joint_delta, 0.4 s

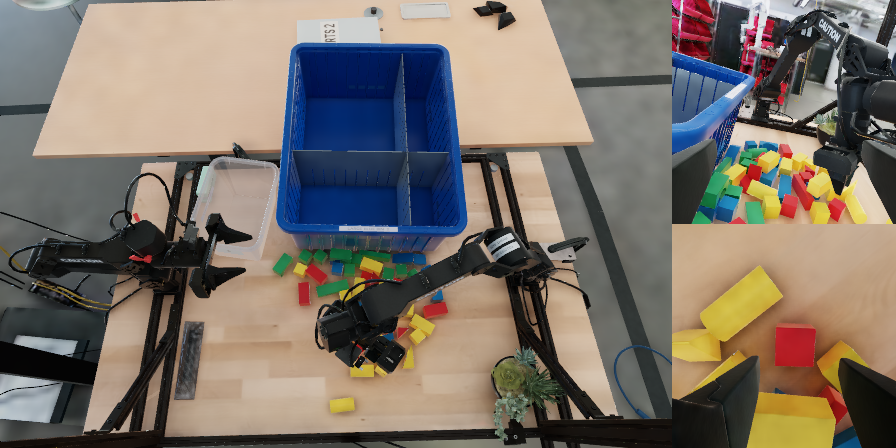R joints 21 128 106 -58 -4 -30, -178 -24 72, -13 12 -98, 63 78 1, 40. L joints -4 4 5 2 -2 -13, -11 220 235, -3 -100 5, -97 4 23, 80. Camera -334 20 1026, 44 0 -90, -2 -100 -1

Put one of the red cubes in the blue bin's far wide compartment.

R502507495509501506499
